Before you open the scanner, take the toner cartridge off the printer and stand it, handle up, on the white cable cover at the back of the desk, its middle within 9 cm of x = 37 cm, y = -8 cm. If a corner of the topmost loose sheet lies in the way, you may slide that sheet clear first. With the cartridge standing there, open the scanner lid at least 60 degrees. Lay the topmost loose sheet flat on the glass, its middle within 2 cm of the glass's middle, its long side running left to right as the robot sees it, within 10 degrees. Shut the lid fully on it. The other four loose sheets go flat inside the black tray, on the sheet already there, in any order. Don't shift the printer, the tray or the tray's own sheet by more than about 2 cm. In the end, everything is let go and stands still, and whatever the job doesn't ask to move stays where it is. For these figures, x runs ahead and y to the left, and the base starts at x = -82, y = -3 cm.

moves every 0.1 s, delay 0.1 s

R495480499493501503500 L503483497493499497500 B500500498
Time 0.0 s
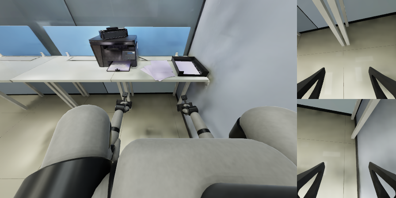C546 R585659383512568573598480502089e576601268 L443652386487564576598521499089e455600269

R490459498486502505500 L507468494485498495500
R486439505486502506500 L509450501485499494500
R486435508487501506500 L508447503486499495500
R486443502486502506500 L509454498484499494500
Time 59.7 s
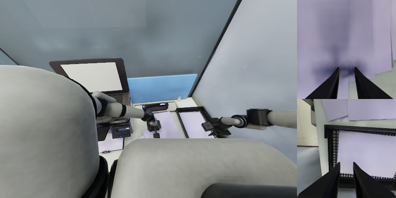C546 R598637298481598497486500599025e617518246 L514676320500600500401500483031e452565295

L499498501
L499498501
L500498504500499500470
L501498505500498500470
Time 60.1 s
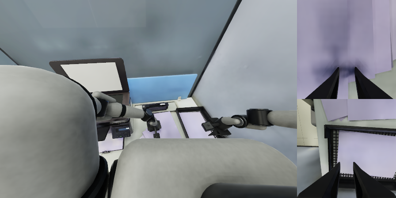C546 R598637298481598497486500599025e617518246 L514676320500600500401500483024e452564295

L504486505500499500484
L507474504500499500493
L519462508501499500493
L526458511501499501493
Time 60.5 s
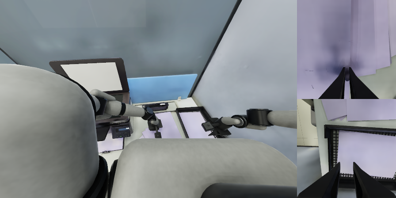C546 R598637298481598497486500599025e617518246 L516670320500600499402500483008e452562296

L533458511
L538459510
L540459509
L538459508
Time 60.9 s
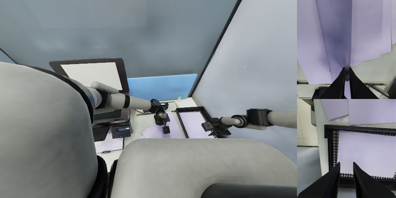C546 R598637298481598497486500599025e617518246 L528654324499600499402499482008e455556299

L537458507
L536457507
L531455507
L527452506
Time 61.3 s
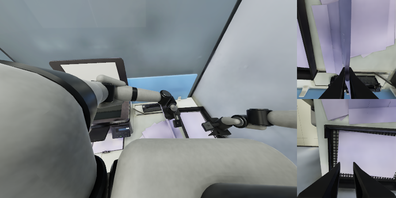C546 R598637298481598497486500599025e617518246 L542639326500600499402500482008e461551302

L513449502500496500493
L501447500501492500493
L489448499501491501493
L483449502500490501493
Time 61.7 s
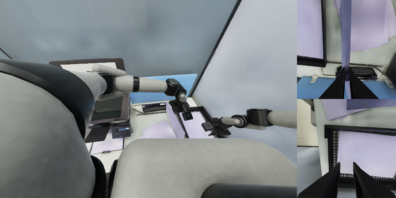C546 R598637298481598497486500599025e617518246 L547618326501600500403501476008e461543303

L483448502500490501493
L483448501501490501493
L489468500501494501493
L495488501e498485497
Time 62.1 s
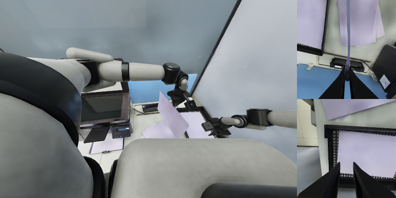C546 R598637298481598497486500599025e617518246 L542599326501600500407501463008e455533301

L498500499e502492499
hold
L501498501
L501498501
